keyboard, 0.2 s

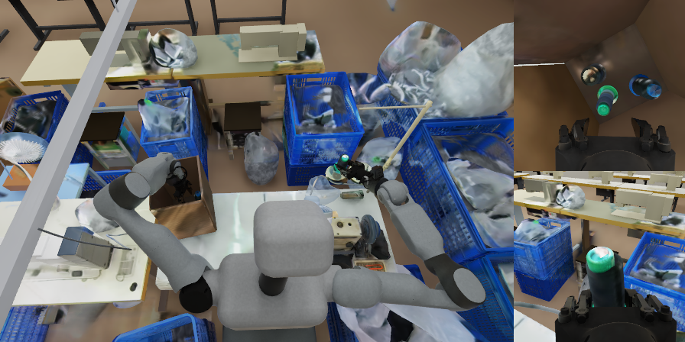R 359 1057 704, -41 48 77, 87 -3 49, 46. L -362 1167 581, 5 100 -4, 28 3 96, 65. Camera 1421, -2 85 53, 100 3 0

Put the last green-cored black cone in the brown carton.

R> a25 r9 s5 q3 x45 L> a1 r21 s1
